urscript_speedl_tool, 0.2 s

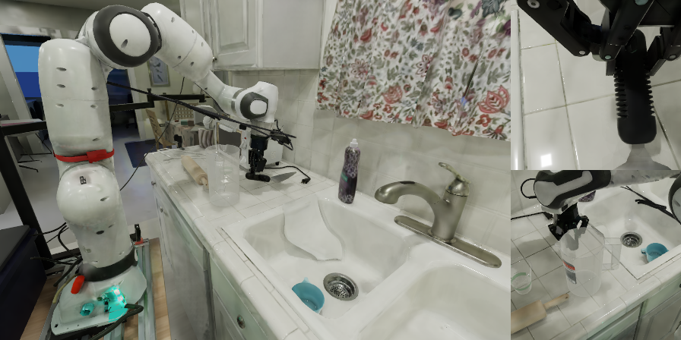R -5 373 855, -15 99 -6, -35 0 94, 35. Camera 658, 0 38 93, 100 0 0

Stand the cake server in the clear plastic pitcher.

speedl(in_tool([0.029, -0.016, -0.158, -0.52, 0.19, 0.50]), a=5)
rq_move(255)
